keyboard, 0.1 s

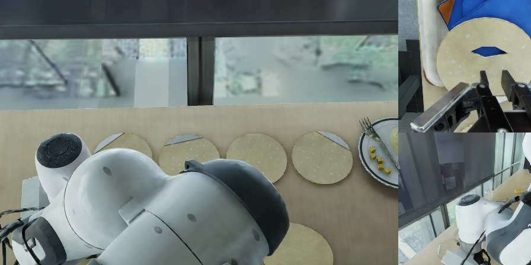R -202 1158 483, 1 100 0, -12 0 99, 24. Camera 1211, 0 85 53, 100 0 0

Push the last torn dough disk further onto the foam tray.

-
